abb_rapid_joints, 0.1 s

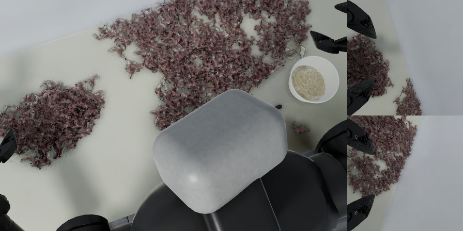R joints 9 -7 -48 -132 28 43 91, 354 -438 232, 74 31 -60, 43 -90 6, 91. L joints 14 18 43 -131 -18 55 -82, 368 436 222, 69 -35 -63, -44 -90 1, 91. Camera 85 64 1162, 17 -6 -98, -34 -94 0
T_ROB_R: MoveAbsJ [9.2,-6.9,-48.1,-132.3,27.6,42.8,91.4], vmax, fine, tool0;
T_ROB_R: g_MoveTo 91.3;
T_ROB_L: MoveAbsJ [13.9,18.3,43.4,-131.0,-17.8,54.7,-82.3], vmax, fine, tool0;
T_ROB_L: g_MoveTo 91.3;

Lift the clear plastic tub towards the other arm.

T_ROB_R: MoveAbsJ [19.9,-6.8,-48.8,-135.5,25.0,32.0,88.7], vmax, fine, tool0;
T_ROB_R: g_MoveTo 70.3;
T_ROB_L: MoveAbsJ [15.2,26.8,38.3,-130.2,-18.9,55.6,-86.6], vmax, fine, tool0;
T_ROB_L: g_MoveTo 70.3;
